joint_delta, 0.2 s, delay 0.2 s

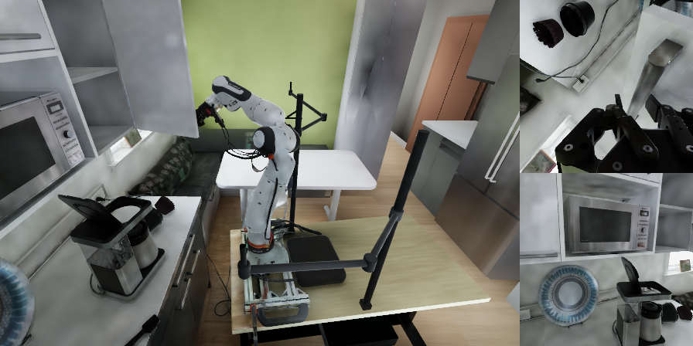R joints -10 -23 -50 -104 39 101 -22, 349 -392 533, 79 27 -54, 29 61 73, 39. Camera 79 891 976, -8 -86 -50, -100 9 0

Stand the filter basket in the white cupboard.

R495498507500497510506501
